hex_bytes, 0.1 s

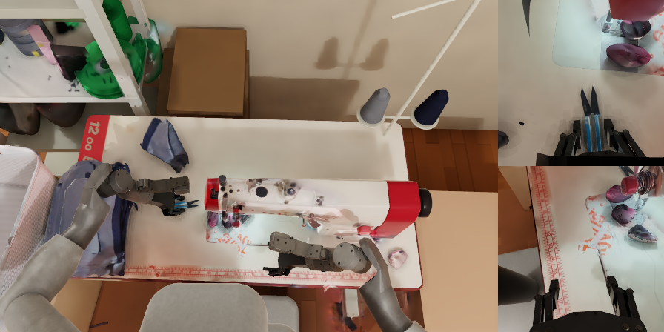R 54 1091 188, -70 70 15, 20 0 98, 61. L -208 1152 356, 53 85 5, 12 -1 -99, 31. Camera 1167, 0 92 39, 100 0 0

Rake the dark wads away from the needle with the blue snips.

8008008008008008002C48088027FB800800800863
